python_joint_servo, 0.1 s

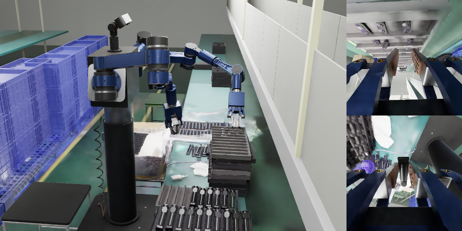R joints 3 40 -132 -94 -47 -9, 254 -80 226, 1 44 -90, -95 -29 -15, 20. L joints 7 67 -46 32 -54 78, 561 12 234, -1 -71 -71, 100 -2 0, 26. Camera 430 -1775 928, -10 93 -34, 99 11 0
right.servo_j([0.051, 0.705, -2.303, -1.649, -0.824, -0.159])
right.gripper.move(0.020)
left.servo_j([0.125, 1.176, -0.803, 0.563, -0.949, 1.358])
left.gripper.move(0.026)

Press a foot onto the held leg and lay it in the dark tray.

right.gripper.move(0.000)
left.servo_j([0.124, 1.230, -0.703, 0.543, -0.986, 1.392])
left.gripper.move(0.027)
